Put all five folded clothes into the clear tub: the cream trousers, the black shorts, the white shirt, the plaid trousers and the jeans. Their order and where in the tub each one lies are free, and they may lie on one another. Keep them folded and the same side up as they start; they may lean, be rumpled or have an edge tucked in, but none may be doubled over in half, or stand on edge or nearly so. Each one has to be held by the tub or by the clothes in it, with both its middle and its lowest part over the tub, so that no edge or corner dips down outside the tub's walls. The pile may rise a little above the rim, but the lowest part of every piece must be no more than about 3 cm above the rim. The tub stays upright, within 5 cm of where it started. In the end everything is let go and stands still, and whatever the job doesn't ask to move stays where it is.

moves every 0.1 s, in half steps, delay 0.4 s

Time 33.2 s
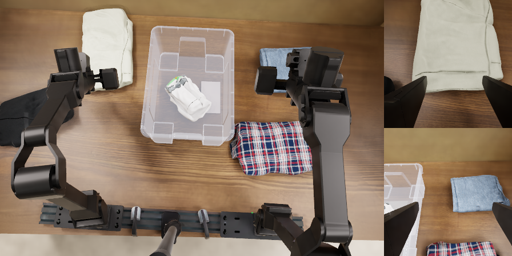C571 R562654342505566575600501493086 L422705364499580560599495509064

hold
R498500502
R490504507496502506500
R479510513491504513500
R469514520487506517500
R460522525483508521500
R450526529480512523500
R438532530476514526500
R430538531472516524500
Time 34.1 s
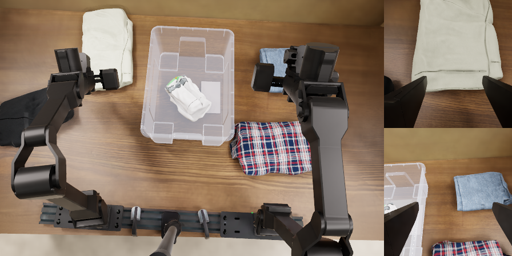C571 R558656344501570572599507491086 L422705364499580560599495509064

R424544529470518524500
R418546526469522522500
R413552518467524518500
R409556512467526514500
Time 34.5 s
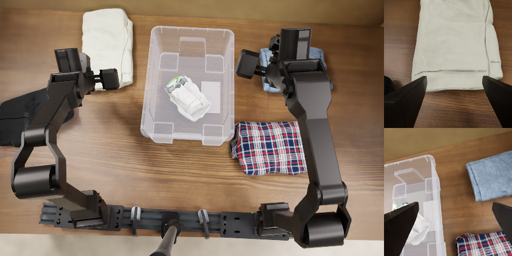C571 R548661349496579562596519481086 L422705364499580560599495509064

R408560506467526510500
R412560500470526508500
R413560494472526504500
R419560487474526500500
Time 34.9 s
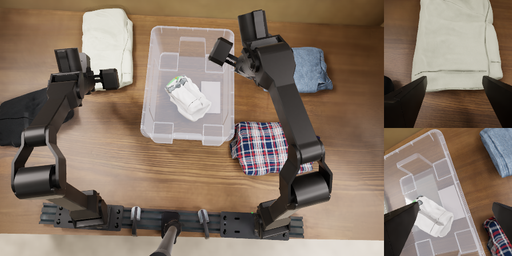C571 R531671354493590544589525461086 L422705364499580560599495509064

R427556483478524497500
R437552480482520495500
R447544482484518495500
R457536483488516495500
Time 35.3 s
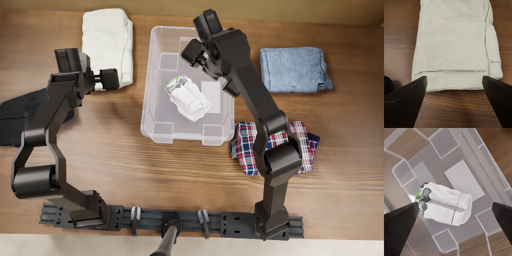C571 R512685353498597523578516439086 L422705364499580560599495509064

R469526486492512497500
R483518491496506496500
R494506496
hold
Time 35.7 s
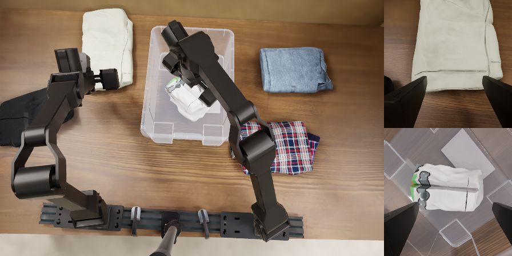C571 R501693349503599513570507429086 L422705364499580560599495509064

hold
hold
hold
hold
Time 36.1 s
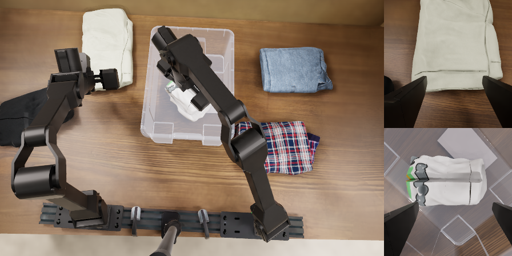C571 R498696348506599510568504426086 L422705364499580560599495509064

R500514502496502502468
R498524502492502503468
R498532500488500503482
R496530500490500503500
R496528500490500503500
R496530500490500503500
R496530502490502503500
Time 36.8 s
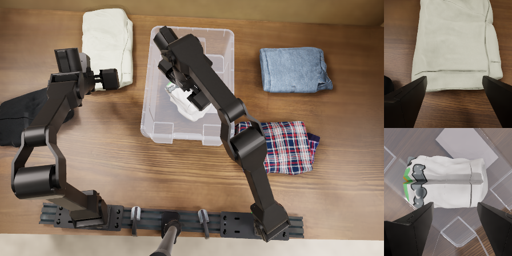C571 R499699348505600507567502425052 L422705364499580560599495509064

R496526500490500503500
R498524500
R498522500
R498522500
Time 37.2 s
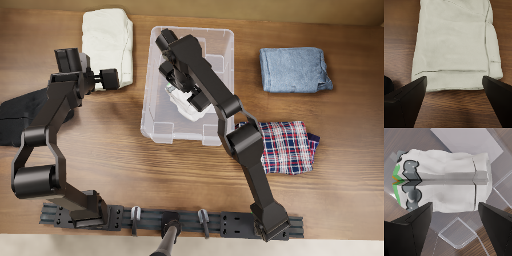C571 R498705348503600500566498425053 L422705364499580560599495509064

R498520500
R500518498498500500500
R500518498
R498516498
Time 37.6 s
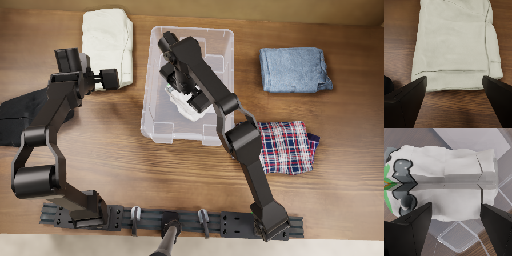C571 R498710348502600496566496425053 L422705364499580560599495509064

R500514500
R500516498
R500512498
R500514498
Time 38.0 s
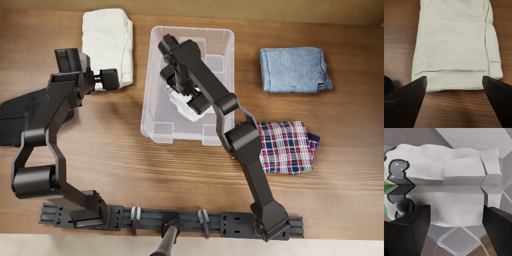C571 R497713348502600496566496425053 L422705364499580560599495509064

R502514500
R502516498
R502518498
R502520498
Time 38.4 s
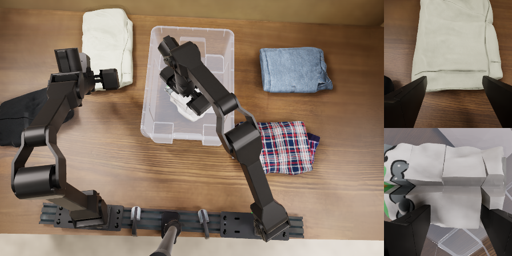C571 R497714348501600497566497425053 L422705364499580560599495509064

R504522498
R502522498
R502520496
R504524498
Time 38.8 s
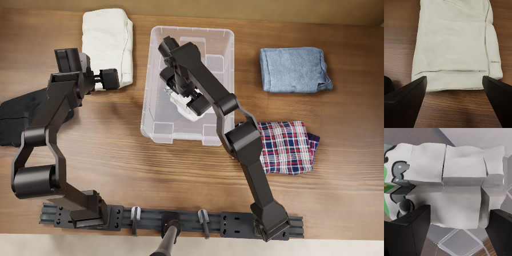C571 R497715348501600497566498425053 L422705364499580560599495509064

R502528496
R502528496
R504526496
R502524494494500498500
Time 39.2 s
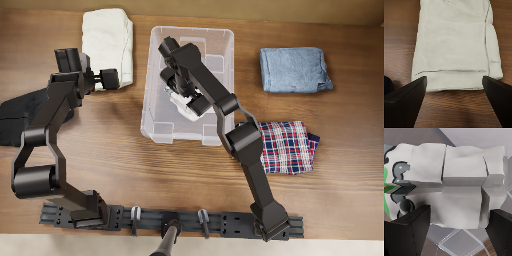C571 R497715348500600498566498425053 L422705364499580560599495509064

R504522494494500498500
R504520496
R504522496
R504522498
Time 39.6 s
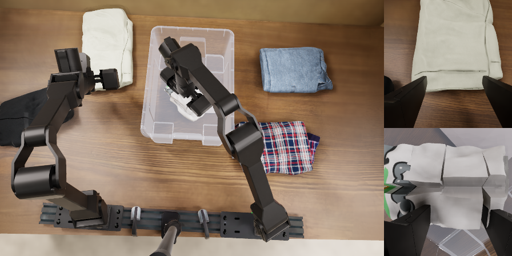C571 R497715349500600499566499425053 L422705364499580560599495509064

R502522496
R502520496
R502520496
R502522496
R502522496
R502522496
R502520496
R502520496
R504520496
R504520494
R504526494
R502532496
R502530496
R502526496
R502520496496500496494
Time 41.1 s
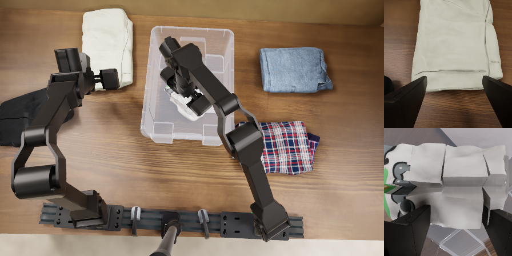C571 R497715349499600499566499425053 L422705364499580560599495509064

R504522494496500496494
R504522494496500496487
R503524492494500496487
R505528490494502494487
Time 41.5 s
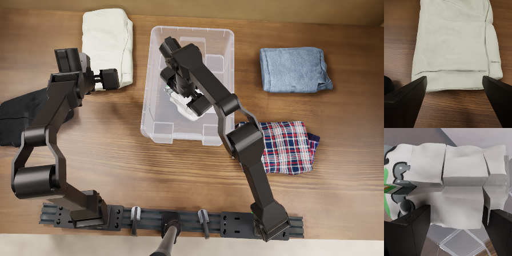C571 R497715349499600499566500425052 L422705364499580560599495509064

R504522494496502496487
R504522494498502496494
R503518492496500496487
R504520494496500496487
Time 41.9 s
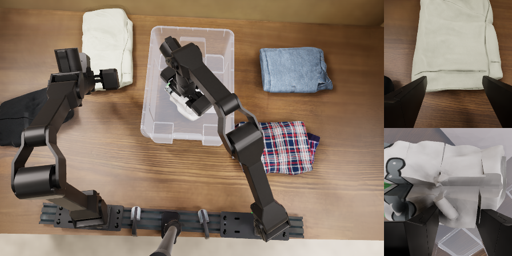C571 R497715348499600497567499426035 L422705364499580560599495509064

R504518494496500496494
R503522492494500496487
R504520494496500498494
R504520494496500498494
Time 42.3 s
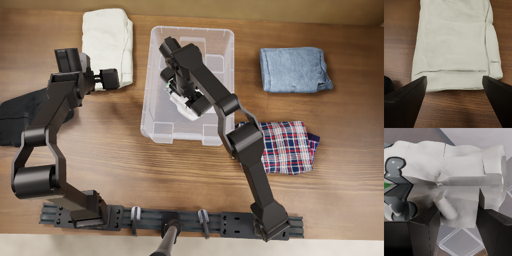C571 R497715348499600499566499425031 L422705364499580560599495509064

R504508494496500496494
R504496494494500496504
R504490494494500496500
R504484498
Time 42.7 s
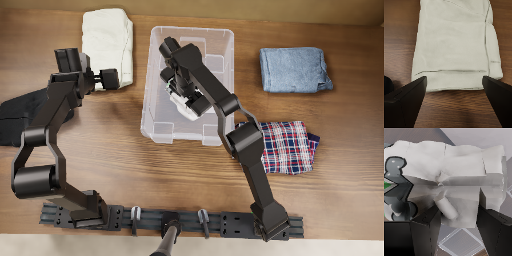C571 R497715348500600499566499425031 L422705364499580560599495509064

R506480500
R506474504
R504470506
R504472506
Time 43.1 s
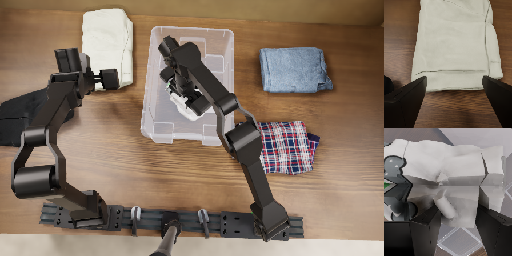C571 R498714348501600496566496425031 L422705364499580560599495509064

R502484502
R500496500
hold
hold
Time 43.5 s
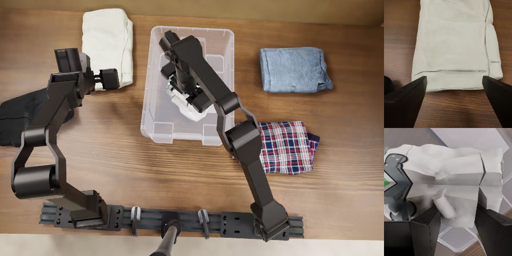C571 R499709348502600495566495425031 L422705364499580560599495509064

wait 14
R502488504508498495500
R505476508515496491500
R507470510519494487500
R507476508515494489500
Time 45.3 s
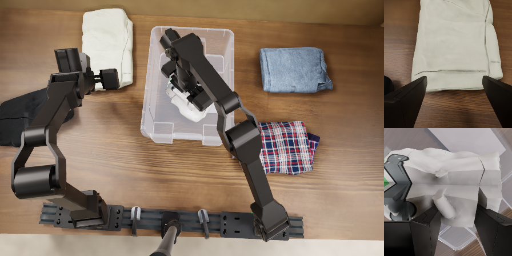C571 R499708349502600495566495425031 L422705364499580560599495509064

R507478510515492491500
R509474511515490491500
R509470513515488489500
R507476512513492489500
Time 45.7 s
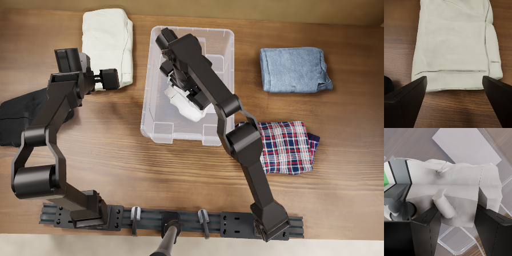C571 R500704350508600504568497427031 L422705364499580560599495509064

R505478514512486493500
R505478516512480495500
R507476520512478493500
R505484514508486495500
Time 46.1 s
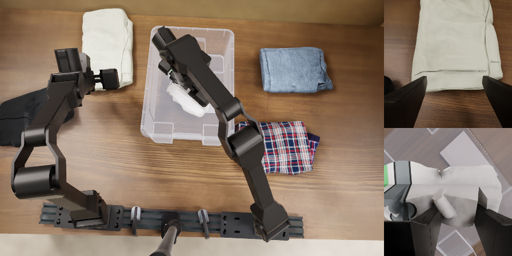C571 R501699352514598515573500432031 L422705364499580560599495509064

R503484514506484498500
R501482518506476498500
R503480520506474496500
R503484520506476498500
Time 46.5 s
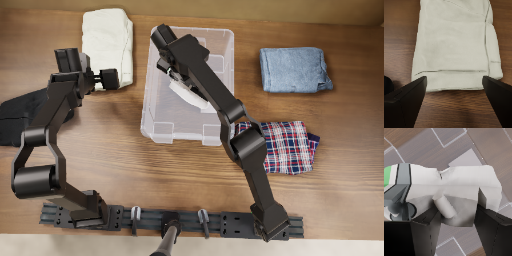C571 R502695356515596524582501442031 L422705364499580560599495509064

R501488518506478498500
R501492518504480500500
R501492514504482498500
R501494508502490500500
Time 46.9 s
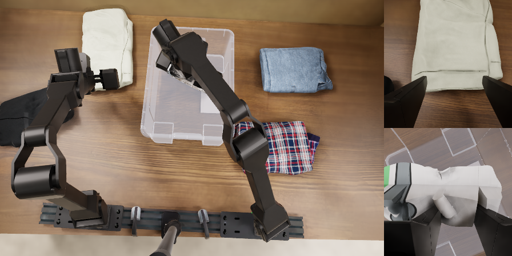C571 R502692359513595529589502455030 L422705364499580560599495509064

R501496508502490500500
R501496510502488500500
R501498512502486498500
R501498510502488498500
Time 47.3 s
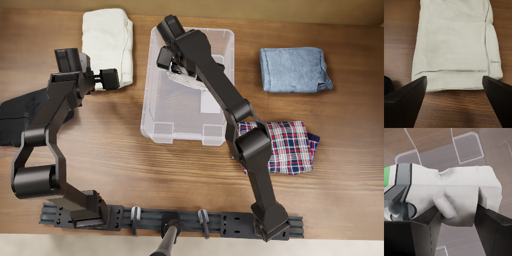C571 R503691362509594534595502469030 L422705364499580560599495509064

R499496510502488500500
R499498510502488500500
R501498508502492500500
R500498506502494500500
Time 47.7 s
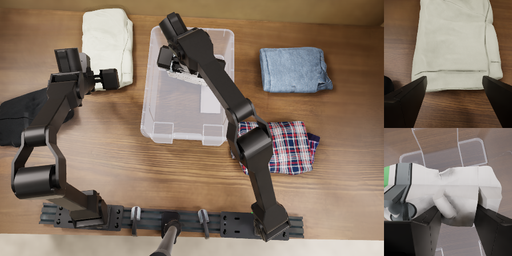C571 R503690364507593535597502475030 L422705364499580560599495509064

R501498508502492500500
R501498508502490500500
R501498510500488500500
R501500510500488500500
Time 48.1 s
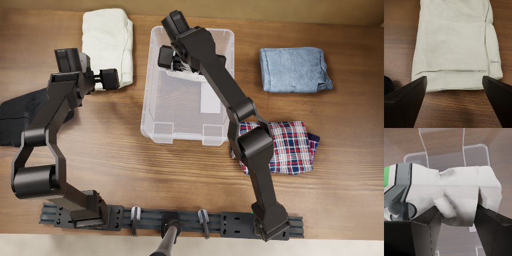C571 R502690366504593536598502482030 L422705364499580560599495509064

R501498510502488500500
R501500508502490498500
R498498506502492500500
R500498502
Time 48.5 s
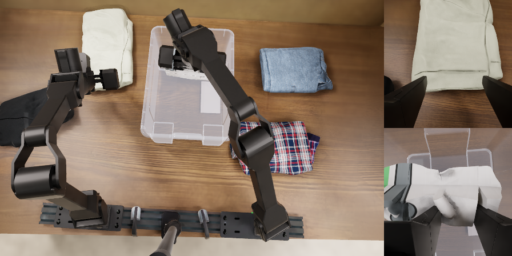C571 R502690368501593537600503491030 L422705364499580560599495509064

hold
hold
hold
hold
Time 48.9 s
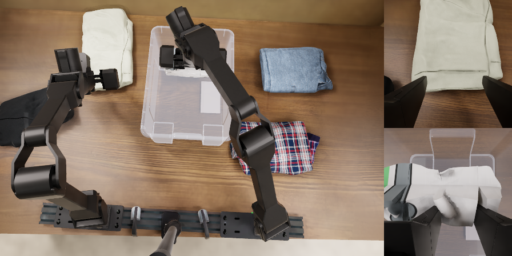C571 R502690369499592538600502496030 L422705364499580560599495509064

hold
R500508494496502498500
R499520488490502499500
R501526484488502499500
R499530484486500499500
R499528484488500497500
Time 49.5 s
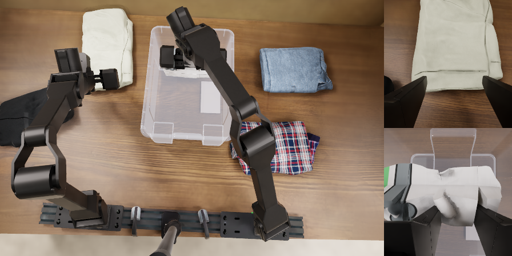C571 R502690369499593538600503496030 L422705364499580560599495509064

R501518490492502499500
R499518482490500499500
R498512476490500499500
R498514472488502499500
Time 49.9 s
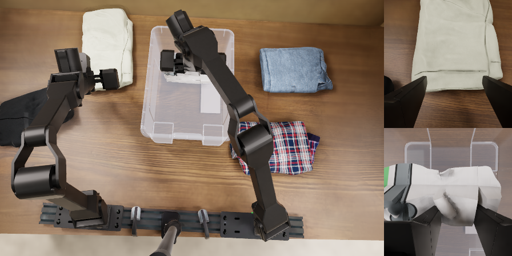C571 R503695366500595531600501495030 L422705364499580560599495509064

R498514472486502499500
R498514470486500499500
R500516470486500499500
R501512480492502499500
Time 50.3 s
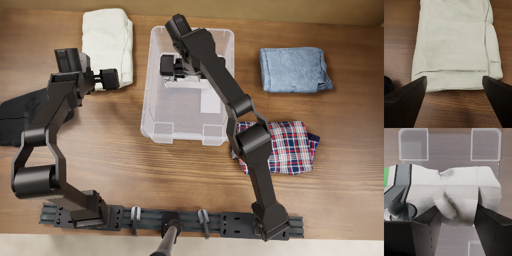C571 R503698362502597524600499495030 L422705364499580560599495509064

R499510482494500500500
R499514478492500501500
R498518474492500501500
R498518474492500501500
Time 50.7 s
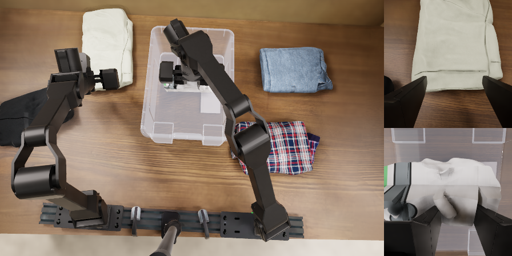C571 R502700356503599516600498495030 L422705364499580560599495509064

R498518474492500501500
R498518474492500501500
R500518474492502501500
R499514478492500501500
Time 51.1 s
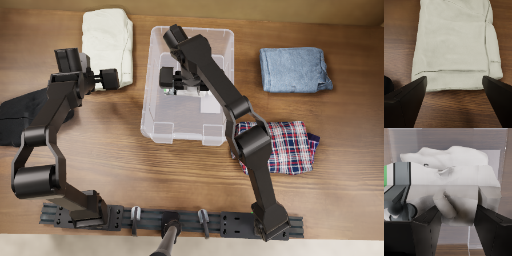C571 R502703352503599511600498495030 L422705364499580560599495509064

R497516480
R499520480496500498500
R499524478
R499522478
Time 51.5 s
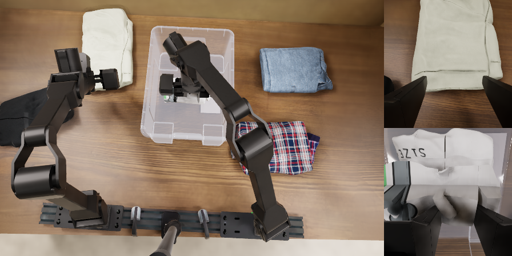C571 R502706347503600506600497494030 L422705364499580560599495509064

R497522478498500498500
R501522478496502498500
R499522478496502498504
R499520482
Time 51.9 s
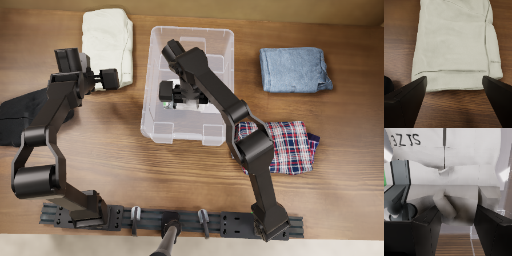C571 R502709343503600503600497495030 L422705364499580560599495509064

R499522482
R501524482498500498504
R501528480
R499528480498500496500
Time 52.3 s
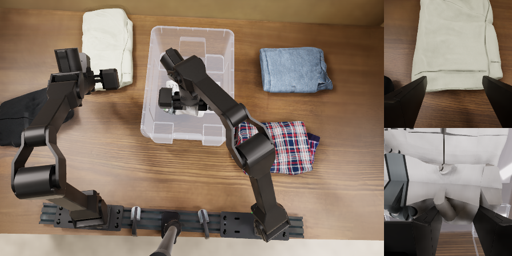C571 R501713339505600502600495494029 L422705364499580560599495509064

R499526482500500498491
R499524484500500498487
R499526480500500498492
R499522484500500498493
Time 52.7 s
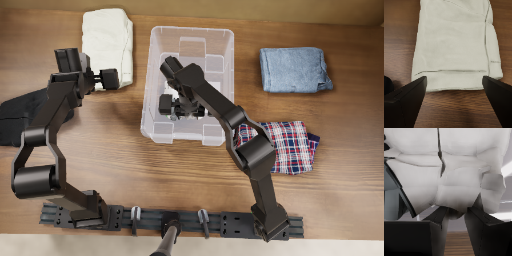C571 R501717335506600501600494494020 L422705364499580560599495509064

R501514490498500498540
R500506496498500498540
R502504498498502498536
R500502498500500500514
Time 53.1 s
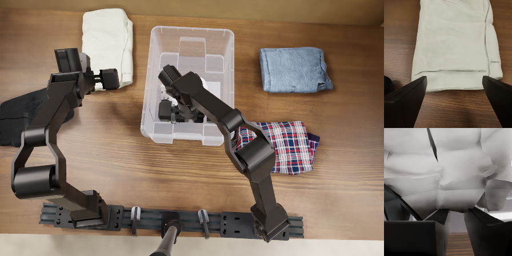C571 R501722332507600502600493494011 L422705364499580560599495509064

hold
hold
hold
R500488500
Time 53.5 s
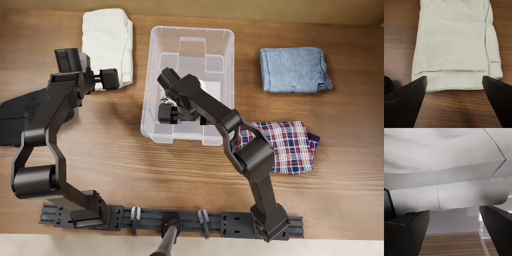C571 R501723331508600501600492494056 L422705364499580560599495509064

R500476500
R498470500502500502500
R498470498
R498470498502500502500
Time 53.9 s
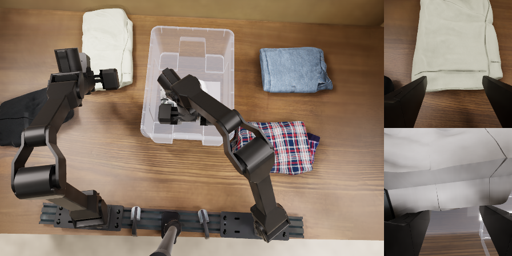C571 R501723331508600501600492494056 L422705364499580560599495509064

R498474500
R498474500504500502500
R498474500504500504500
R498470500
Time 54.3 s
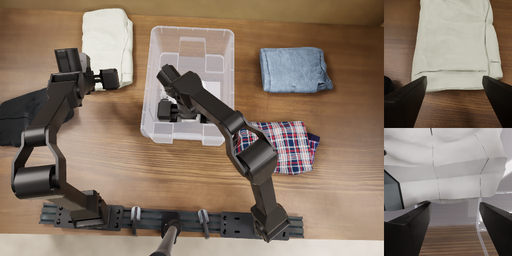C571 R501716331507600502600493494056 L422705364499580560599495509064

R500470500502502502500
R498470500
R498470500504500504500
R498476500
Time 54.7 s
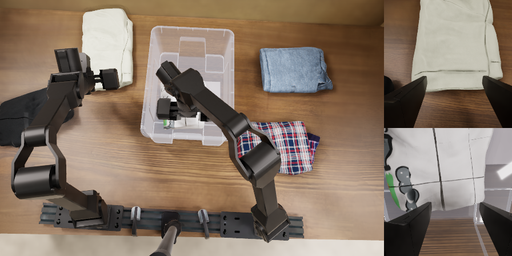C571 R501712331506600504600494494056 L422705364499580560599495509064

R500476500
R498474500502500502500
R498470500
R498472500504500504500
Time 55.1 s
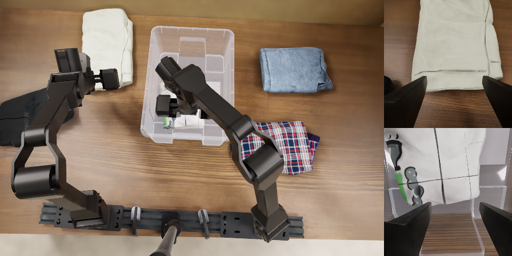C571 R500706331505600506600496493056 L422705364499580560599495509064

R500472500
R498470498504500502500
R498472498
R500472500504500502500
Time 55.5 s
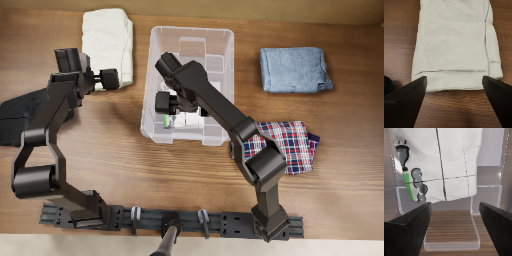C571 R500700331503600507600497493056 L422705364499580560599495509064

R498470500504500504500
R498470500
R498470500502500504500
R500470500504498504500
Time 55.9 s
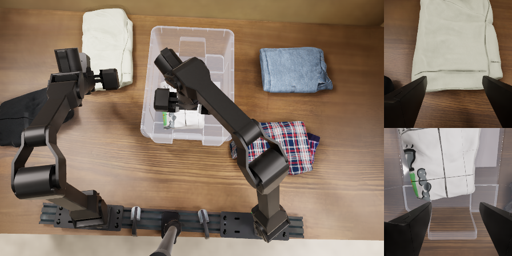C571 R500695331502600510600499494056 L422705364499580560599495509064

R500472500
R500474500502500502500
R498486500
hold
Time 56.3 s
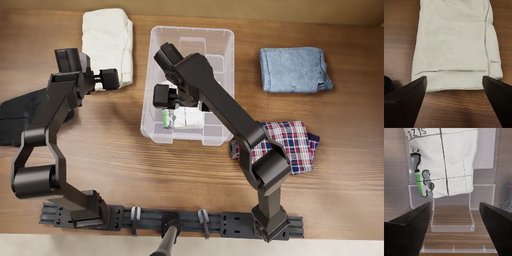C571 R500689332500599512600501493056 L422705364499580560599495509064

hold
hold
hold
R509500511502508500500
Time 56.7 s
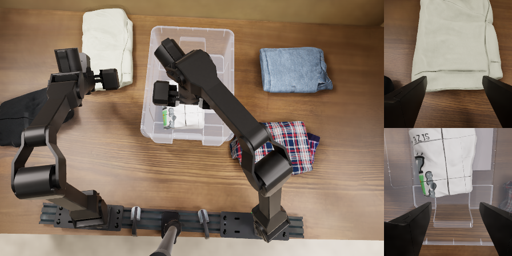C571 R500685332499599513600502493056 L422705364499580560599495509064

R533504544504528498500
R569508580508556497500
R608510609512578497500
R636514617514592497500
R660516614516598497500
R669516599516598497500
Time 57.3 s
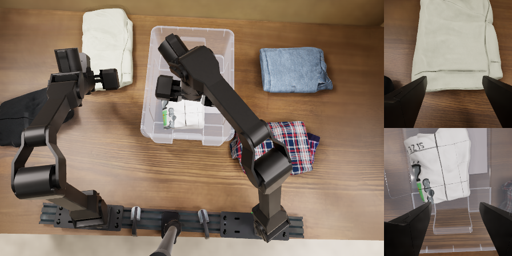C571 R504685337501599515598502481056 L422705364499580560599495509064

R662514577516586497500
R632512553514568497500
R582508527508542497500
R533502510504518500500
